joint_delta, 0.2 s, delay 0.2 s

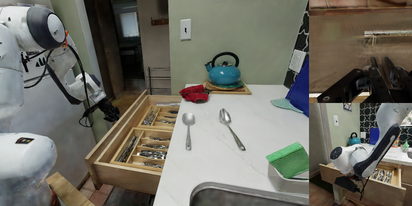R joints 30 22 4 -120 -42 125 136, 503 209 -87, 18 -51 -84, 95 31 2, 19. Camera 6 -451 398, 72 55 -43, 57 -82 -8

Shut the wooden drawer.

R444474437444418558457499
